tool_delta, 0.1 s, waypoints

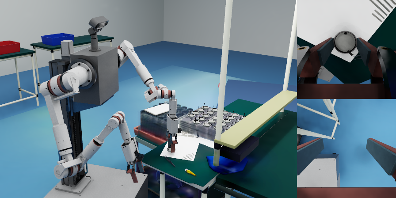R -43 874 1314, 27 96 -8, -33 2 -95, 78. L 127 871 1592, -1 100 -1, 25 0 -97, 47. Base. Camera 902, 0 34 94, 100 0 0

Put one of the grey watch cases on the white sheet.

R501500500500500500500 L501501510500500500480 B500500499
